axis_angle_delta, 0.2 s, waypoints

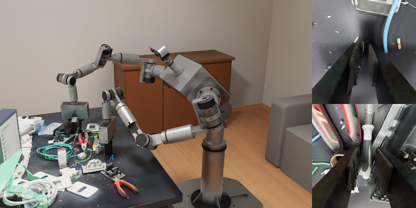R 778 -206 36, -4 -11 -99, 93 -37 0, 24. L 663 63 12, 0 0 -100, -49 -87 0, 14. Base. Camera 966 1606 833, -32 -88 -34, -94 34 0

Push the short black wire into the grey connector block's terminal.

right position: 0.0 0.0 0.0; gripper: 2.4
left position: 0.0 -0.1 0.0; rotation: -0.08 0.96 0.25 0.1; gripper: 0.0
base: 0.0 0.0 0.0
